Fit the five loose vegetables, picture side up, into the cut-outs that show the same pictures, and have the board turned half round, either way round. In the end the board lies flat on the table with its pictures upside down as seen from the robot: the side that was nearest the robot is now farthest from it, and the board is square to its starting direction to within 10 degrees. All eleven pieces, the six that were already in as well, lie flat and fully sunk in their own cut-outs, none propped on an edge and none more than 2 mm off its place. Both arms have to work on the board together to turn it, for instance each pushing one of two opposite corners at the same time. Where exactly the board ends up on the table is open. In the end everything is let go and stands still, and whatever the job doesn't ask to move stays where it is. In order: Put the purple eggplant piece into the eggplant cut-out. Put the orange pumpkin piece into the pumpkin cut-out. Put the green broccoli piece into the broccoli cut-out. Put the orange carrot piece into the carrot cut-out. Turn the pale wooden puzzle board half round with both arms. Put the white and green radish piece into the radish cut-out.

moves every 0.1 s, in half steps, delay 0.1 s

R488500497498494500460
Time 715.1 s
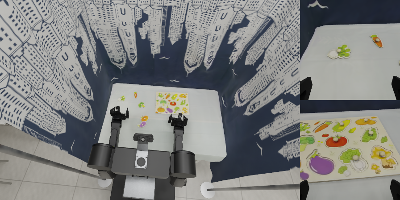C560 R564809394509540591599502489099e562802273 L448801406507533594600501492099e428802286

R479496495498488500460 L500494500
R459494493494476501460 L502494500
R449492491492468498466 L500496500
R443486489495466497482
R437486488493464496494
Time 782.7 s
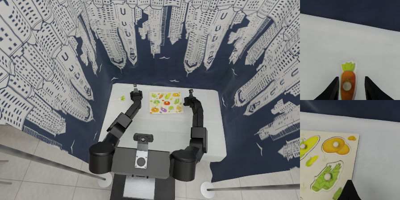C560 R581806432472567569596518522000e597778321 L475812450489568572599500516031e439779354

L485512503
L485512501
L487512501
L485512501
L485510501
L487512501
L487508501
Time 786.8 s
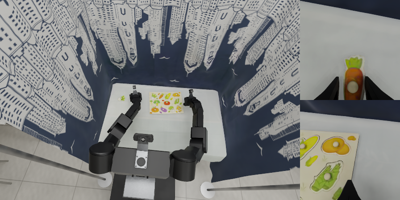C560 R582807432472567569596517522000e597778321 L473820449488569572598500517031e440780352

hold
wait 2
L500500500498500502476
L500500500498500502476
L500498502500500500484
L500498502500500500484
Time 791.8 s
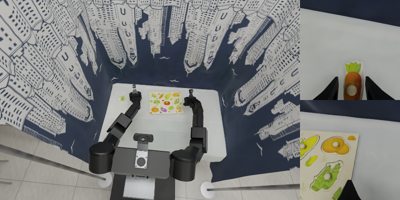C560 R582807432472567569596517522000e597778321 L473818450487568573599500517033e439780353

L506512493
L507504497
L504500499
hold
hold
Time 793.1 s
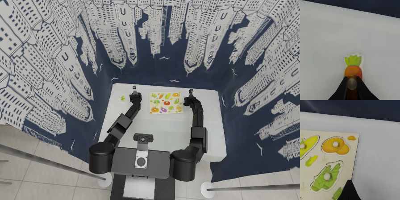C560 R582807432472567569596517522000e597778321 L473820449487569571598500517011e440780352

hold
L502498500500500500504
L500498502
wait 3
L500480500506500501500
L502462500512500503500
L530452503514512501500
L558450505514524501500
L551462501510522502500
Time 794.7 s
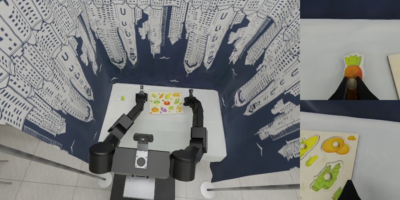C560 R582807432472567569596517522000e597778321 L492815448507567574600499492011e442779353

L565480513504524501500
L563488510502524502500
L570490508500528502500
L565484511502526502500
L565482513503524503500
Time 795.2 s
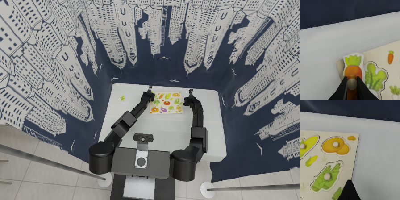C560 R582807432472567569596517522000e597778321 L511814448524569568595498468011e448775358

L565486513502524502500
L559490511502522502500
L534488512502512502500
L524494510502510502500
L525496508504512501500
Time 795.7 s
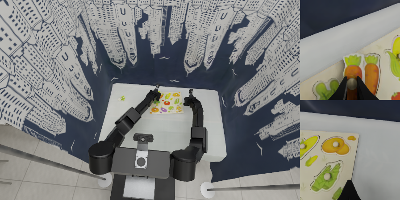C560 R582807432472567569596517522000e597778321 L525814448536570562587498451011e455768363

L527496508504510501500
L525490508502508500500
L519490508502506500500e513472517
L510492510e505478513
L500498510507502506500
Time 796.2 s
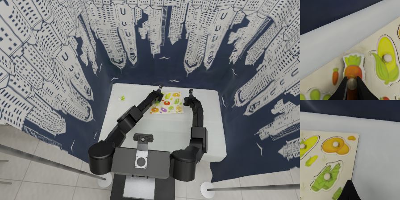C560 R582807432472567569596517522000e597778321 L532815447541571557583496445011e459765365

L497502505
L502502502
L503500503506502501500
hold
L499496504
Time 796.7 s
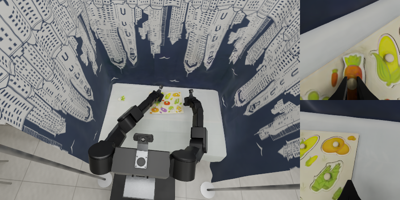C560 R582807432472567569596517522000e597778321 L532817447540571558584497445011e460764365

L499496504
L499494504
L500496502
L500496502
L500496502
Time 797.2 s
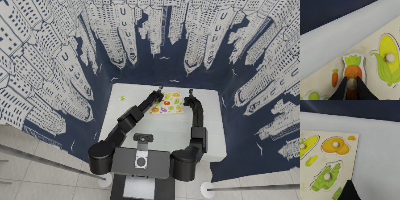C560 R582807432472567569596517522000e597778321 L532817447540571559583499445011e460764365

L498496502
L498498502
L495500503
hold
L498504498500502500500
L502508492500504498500
L499510494
L495514493
L496518491
L496518491
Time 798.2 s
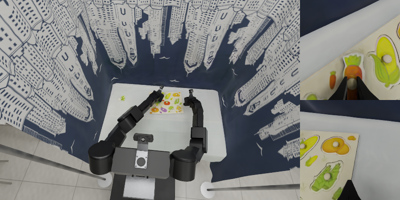C560 R582807432472567569596517522000e597778321 L533817447541569559582499443011e460764365

L494516492
L495512495
L495512495
L495512495
L495512495
L495512495
L494508499
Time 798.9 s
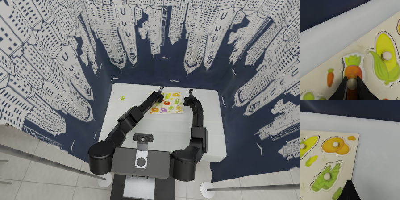C560 R582807432472567569596517522000e597778321 L533818446541570559582499443011e460765365

L496502501
L496502501
L496502501
L496502501
L496502501
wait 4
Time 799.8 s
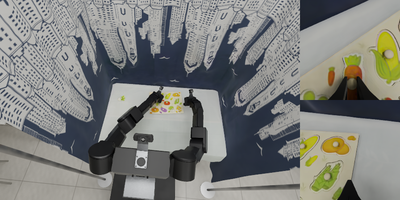C560 R582807432472567569596517522000e597778321 L532819446541570559582499443011e460765365

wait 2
L502502498
L502506498
L502504498
L506500499
L504500499
L504500499
L504500499
L504500499
L504502499
hold
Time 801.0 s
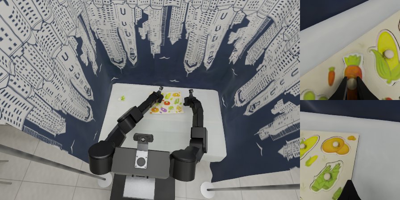C560 R582807432472567569596517522000e597778321 L532819446542569559582499443011e459765365

hold
hold
hold
R500514500 L502496500502502500514
R500530502 L502494500502502500514
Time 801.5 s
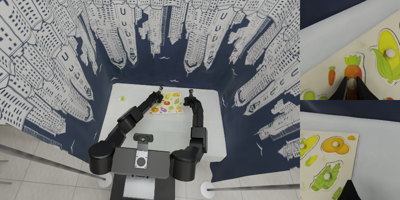C560 R582807432472567569596517522000e597778321 L532819446542570559582499443012e459765365

R503548505 L502480500505500497510
R500556508 L502468500505500495500
R499542504 L507472497505502495500
R494518509 L500466502507502495500
R489502514 L493466503507500495500
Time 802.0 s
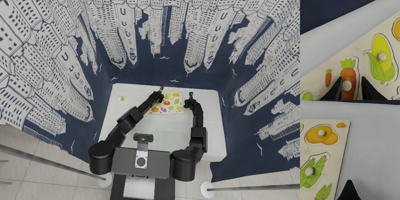C560 R584817432473568568596517520000e597778321 L533816446543568560582499443023e459766364

R486500515 L491464502507500495500
R487506511 L496468499505502495500e476500505
R488508510 L498474500505502495500e478496505
R488504510 L496476501507502497477
R488502510 L497468505507500495477
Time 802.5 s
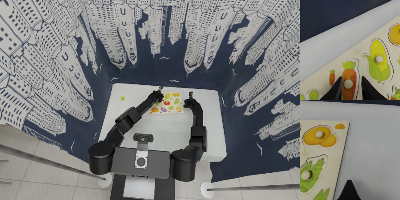C560 R585818433473568569596517521000e596777323 L532812446544565562582499443017e455766364

R488502510 L501466504505502495490
R487502511 L500470502505502495500
R487500511 L497474503
R486498509 L495482505
R486498507 L495488503
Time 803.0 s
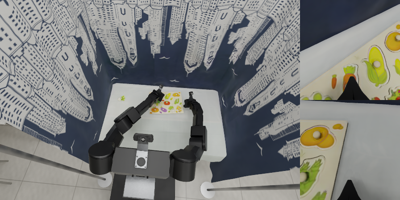C560 R585819434473568569596517521000e596777324 L533808446545562564582500442000e454766365

R486496507 L495490503
R486498507 L495488503
R486496507 L495488503
R488496506 L495492503
R495498503 L498496502
hold
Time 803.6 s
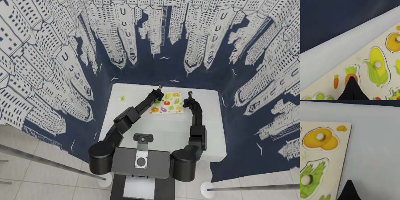C560 R583819434473567569596517521000e596777324 L532807446545562564582500442000e453766365

hold
L497502493498498500500e497510493
L485512474492490498500e491534475
L468524450489480495500e481566449
L449536427484472490500e473590420
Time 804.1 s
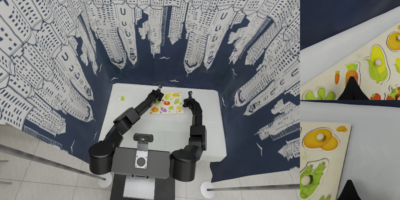C560 R583819435473567569596517521000e595777324 L530807444542564565585498447000e452770361

L425532415480464487500e467598402
L406516417481460485500e466590394
L402500427485460484500e470574399
L411496441491464486500e477556413
L441494460496476491500e486534444
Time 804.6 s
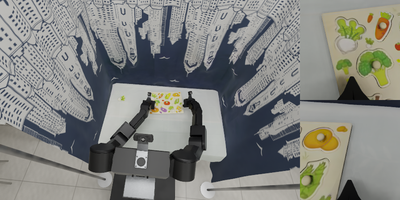C560 R583819435473567569596517521000e595777324 L508815425526573564596484479000e445789341

L475494482499490496500e496514474
L496492499
L498498502
hold
hold
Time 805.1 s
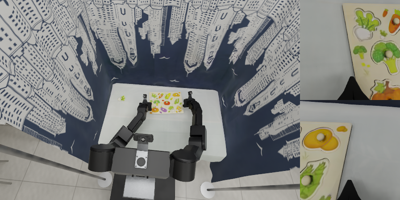C560 R583819435473567569596517521000e595777324 L503814421524573564597480487000e443793334

L496508499
L497514495
L497518493
L498522491
L497524493
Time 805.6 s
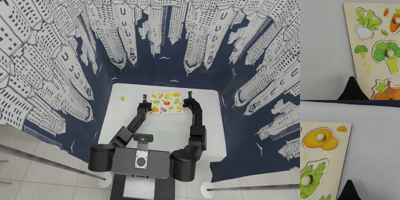C560 R583819435473567569596517521000e595777324 L503815421523572565597480487000e443794333

L495526493e489498502
L495526493e489498504
L493522494
L498514498
L503514495
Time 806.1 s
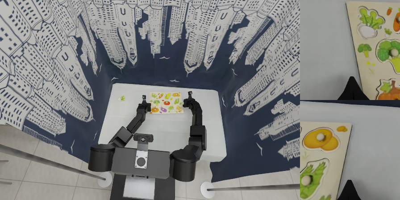C560 R583819435473567569596517521000e595777324 L502816421523571566597480487000e441794333

L501514496
L501514496
L501514496
L500510498
L500506498
L500504498
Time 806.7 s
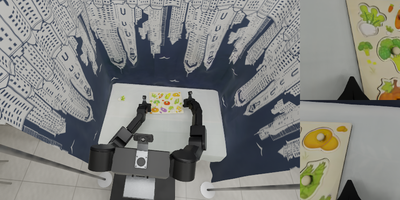C560 R583819435473567569596517521000e595777325 L502818421523572565597480487000e441794333

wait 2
R501512496 L503512495
R502526492 L506522493
R496528491 L512524492
R488522491 L518516494
R481512494 L521506499
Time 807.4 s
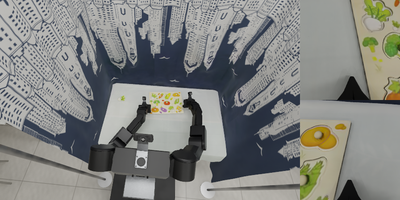C560 R583821435473567569596517522000e595777325 L501821420522572566597481488000e441794332

R479508495 L528508496
R472508496 L522506495496498499500
R464508496498496502500 L516506491e506494512
R462508496498492502500 L511506488498498502500e500496508
R470510495498492500500 L507504487498500502500
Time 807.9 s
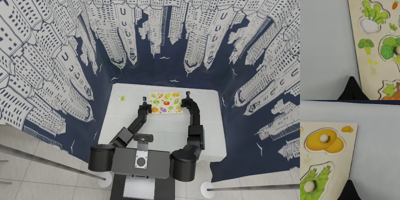C560 R579821436472567569596518521000e593778326 L503821420521571567597480491000e443794332

R470508497500492500500 L495504487498498502500
R462512497498490502500 L489502483498496502500
R455512500498488502500 L484504480500496502500
R450508505500486502500 L482504478500494500500
R448508505500486502500 L482502478500494500500
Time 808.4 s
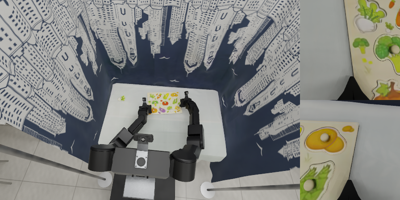C560 R575821436470567568595517526000e592777327 L501821418518572567598479495000e442794332

R448510503498488502500 L484502478498494500500e487506487
R448510503498488502500 L482502480498494500500e484504488
R448508503498488502500 L484502480500496500500
R450508503498488502500 L484502478498494498500
R451508501500488502500 L484502478498494498500
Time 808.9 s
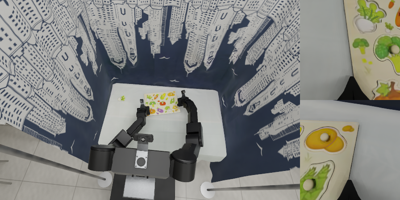C560 R569821438465567565593516533000e591776330 L497821415514572568598479502000e440796329

R449508501499488504500 L484502478500494500500
R447510498497486503500 L482502478500494500500
R447508500498486502500 L484502478498494500500
R447508500500488502500 L482502478498492500500
R445508500500488502500 L484502478498492500500
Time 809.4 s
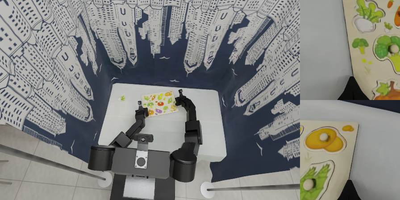C560 R563821440461567563591516539000e589774334 L493821411510572569597478508000e439797325

R447510498498486502500 L484502478500494498500
R447508498498486502500 L484502478500494498500
R445508498497488503500 L482502478498492500500e489504485
R444508495499488504500 L482500478498492500500e489504487
R446508496500486502500 L484500478500494500500
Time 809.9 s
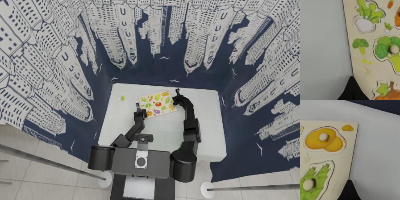C560 R557821441457567560588517545000e587773337 L489821407506572569596477515000e438799321

R448510494498486502500 L487500477500494500500
R448508494498488502500 L487502477500494500500
R448508494500488502500 L489500477500494498500
R446508494500486502500 L487500475498494500500
R444508494498486502500 L485500476498494500500
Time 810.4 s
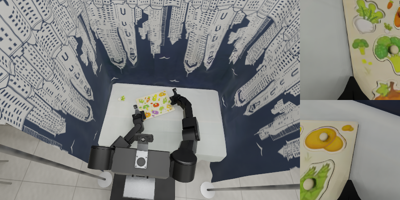C560 R551821441453567557584516551000e585772339 L485821403502572570595477522000e436800318

R446508492498488502500 L487500477500494498500
R447508490498486502500 L485500476500492498500
R445508490497486503500 L487500477500492500500
R444508492497488503500 L489498477498494500500
R447508490500488502500 L491498475498494498500
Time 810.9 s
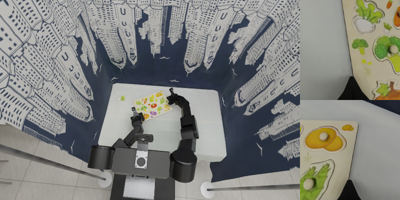C560 R544821441449567553581517557000e582771342 L481821399497572570593477528000e436801313

R447508490500486502500 L491498475500494498500
R447508488498486502500 L489498475500492498500
R447508488498488502500 L489498477500492498500
R447506488500488502500 L493498478500492498500
R450506487500486502500 L491498477498492498500
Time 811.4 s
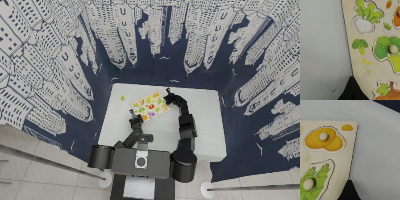C560 R538821441445567550577516562000e580770345 L478821394493571570591477534000e435802309

R450506487498486502500 L491498475498492498500
R452508487498488502500 L493498476500494498500
R454506487500488502500 L495498476501494496500
R458508486498488502500 L496498481499494496500
R462508487498490502500 L498498483499494496500e503502488
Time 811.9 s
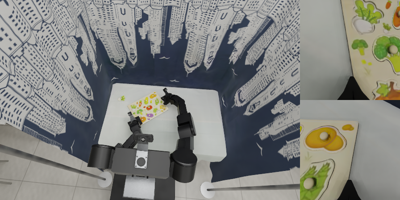C560 R531821440442567546572516568000e578769347 L475821390489571569589476539000e435802305

R480496500499494504500 L495490487500496498500
R500486510501496504500 L492482488504498501500
R506468512505500507500 L497466493510500502500
R506456508508502508500 L497452497514498503500
R504448501511504513500 L497434503516496504500
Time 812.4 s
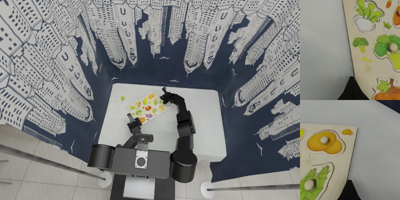C560 R529818441438566544569517571000e577767349 L473819387485570569588477542000e435803304

R507444497513504513500 L501428504518498504500e516502500
R514474491506504508500 L506446510514500501500e517502498
R514496491 L505470505507498495500
R510504492 L506484501503498495500
R510506492 L503484503503498495500
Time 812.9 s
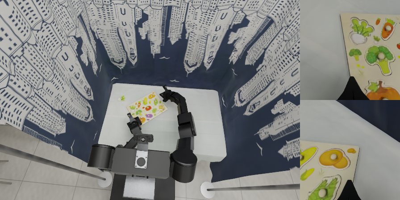C560 R528808442435559549568516571000e579769346 L473812387482565574589479540000e436803304

R510506492 L503484503503498495500
R512508492 L503484503503498495500
R512508494 L505488503
R507502497 L503492503
L500494502
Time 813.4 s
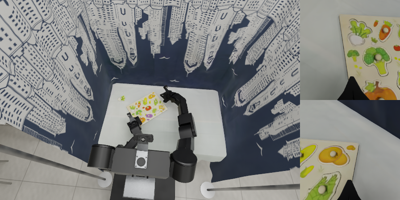C560 R529809441435559549569517571000e579770345 L473810387483564575588477541000e436803304

L500496502
hold
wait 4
L502478500505500503500
L500458500509498504500
L503442531512500503500
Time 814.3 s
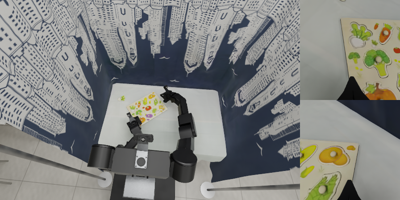C560 R529809441435558549569517571000e580770345 L472808387481563575588477541000e437803305

L502434564512502503500
L497448587507504504500
L490480588500504500500
L490510582492504500500
L483510558494500507500
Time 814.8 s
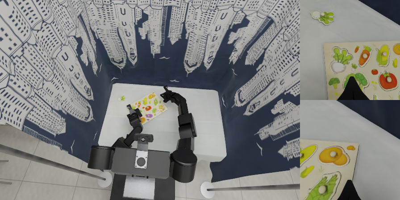C560 R529809441435558549569517571000e580770345 L475797401487560579589472536000e438800317

L479506557496500507500
L481510555495502505500
L476508560495500505500
L476504552497500505500
L478506542497500505500
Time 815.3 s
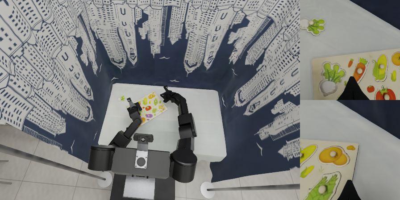C560 R529809441435558549569517570000e580770345 L474797413489563577590473535000e438797326

L479510528497500505500
L480508526499498506500
L480506524
L482506525497500505500
L484504525
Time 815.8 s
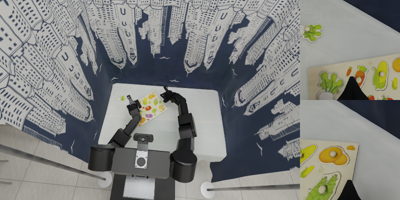C560 R529809441435558549569517570000e580770345 L474797418490564576590474534000e438795330

L482506527
L480508524497498503500
L481506520
L482504514
L483506511
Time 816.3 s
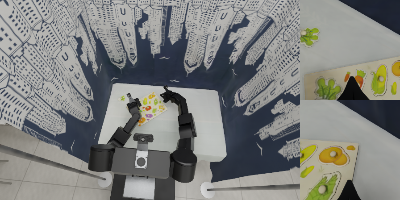C560 R529809441435558549569517570000e580770345 L473797421491564576590474534000e438794332

L484506509
L484506509
L486504507
L493502505
hold
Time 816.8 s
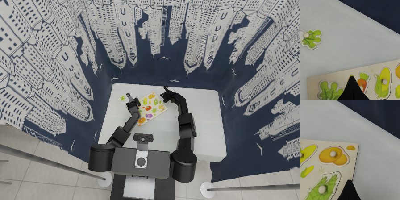C560 R529809441435558549569517570000e580770345 L472798422489565576591475534000e437794333

hold
L499500504500502502500e497498503
L501504506498504502500e497498503
L501506513497508503500e497496505
L502508519495512505500e496496509
L501512525492514506500e495492511
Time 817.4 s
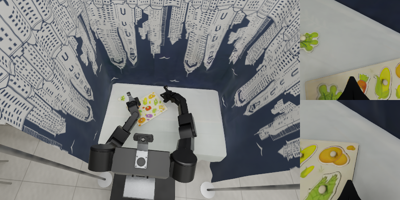C560 R529809441435558549569517570000e580770345 L472798424491565575593477530000e436793334

L500514529492516508500e495492515
L501518531490520510500e494490517
L501522533488524510500e492490517
L496524534486524509500e492488519
L495524532486526509500e491486521
